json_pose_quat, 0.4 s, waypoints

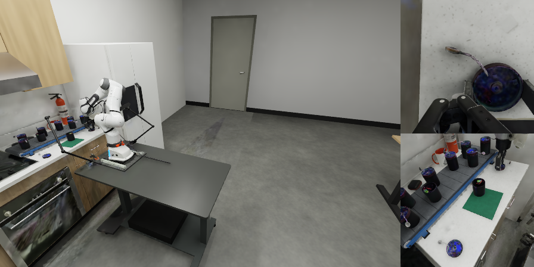R 518 -196 193, 0 0 -100, -18 98 0, 60. Camera -1264 1089 1081, 33 -83 -45, -93 -37 0
{"arm": {"position": [0.518, -0.196, 0.193], "rotation": [0.001, -0.090, 0.996, 0.001], "gripper": 0.060}}

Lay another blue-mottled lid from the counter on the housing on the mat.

{"arm": {"position": [0.519, -0.146, 0.235], "rotation": [0.001, -0.066, 0.998, 0.000], "gripper": 0.021}}
